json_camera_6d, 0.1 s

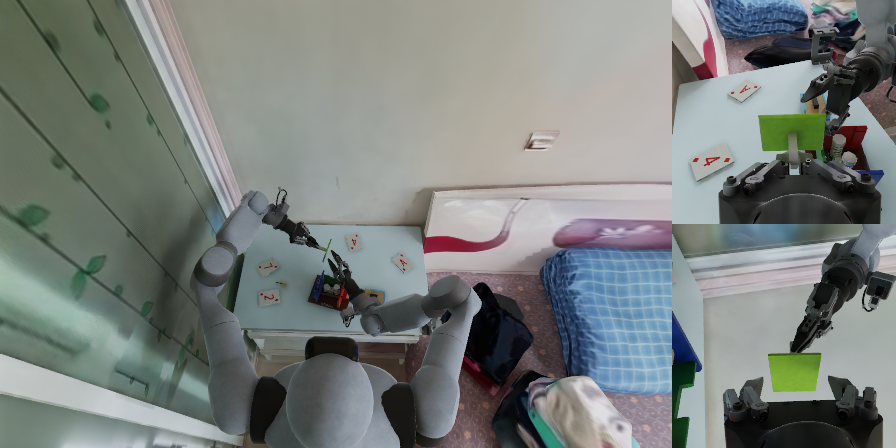R -20 124 1386, -53 -77 35, 18 -50 -85, 75. L -72 88 1394, 72 54 42, -29 80 -53, 10. Camera 1396, -2 -56 -83
{"right": {"position": [-0.020, 0.124, 1.386], "rotation": [-0.827, 0.388, -0.406, 0.179, -0.503, -0.845], "gripper": 0.075}, "left": {"position": [-0.072, 0.088, 1.394], "rotation": [0.625, -0.263, -0.735, -0.289, 0.797, -0.531], "gripper": 0.010}}

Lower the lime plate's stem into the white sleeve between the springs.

{"right": {"position": [-0.023, 0.120, 1.389], "rotation": [-0.828, 0.385, -0.408, 0.181, -0.505, -0.844], "gripper": 0.076}, "left": {"position": [-0.072, 0.088, 1.394], "rotation": [0.625, -0.263, -0.735, -0.289, 0.797, -0.530], "gripper": 0.000}}
